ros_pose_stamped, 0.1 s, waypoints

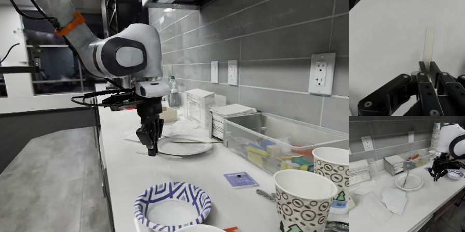R 493 -4 59, 2 0 -100, 88 48 2, 12. Camera 142 -521 302, 63 74 -22, 76 -65 -4
pose: {position: {x: 0.4927, y: -0.0041, z: 0.0590}, orientation: {x: 0.511, y: 0.859, z: 0.007, w: 0.009}}
gripper: {position: 0.0120}

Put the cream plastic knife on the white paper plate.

pose: {position: {x: 0.5559, y: 0.0223, z: 0.0660}, orientation: {x: 0.531, y: 0.847, z: 0.004, w: -0.001}}
gripper: {position: 0.0000}
